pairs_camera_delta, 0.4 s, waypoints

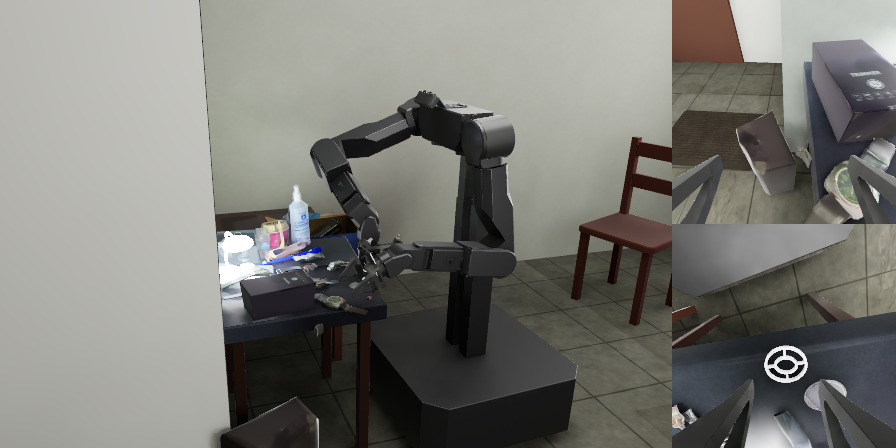R 103 144 1917, 1 94 34, 2 34 -94, 51. L 34 172 1671, -86 48 -17, -34 -30 89, 99. Camera 832, 0 -94 -34

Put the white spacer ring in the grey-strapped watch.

R: position x=+0 y=+12 z=+5 rotation rx=+0.3 ry=-0.2 rz=+0.4 grip=+2 | L: position x=+0 y=+0 z=+0 grip=-1
